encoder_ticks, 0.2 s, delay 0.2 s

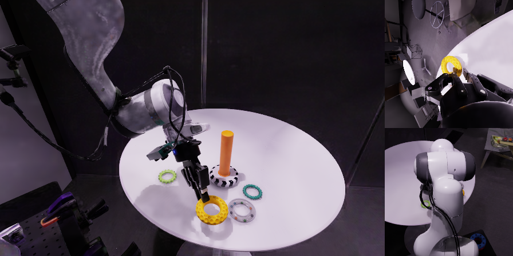R joints -27 22 15 -129 -63 131 51, 476 -219 69, -12 -60 -79, 17 78 -61, 23. Camera 189 -485 507, 60 64 -48, 72 -69 -1
1737,2299,2222,580,1333,3536,2629,23

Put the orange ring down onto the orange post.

1767,2183,2272,665,1497,3393,2467,10
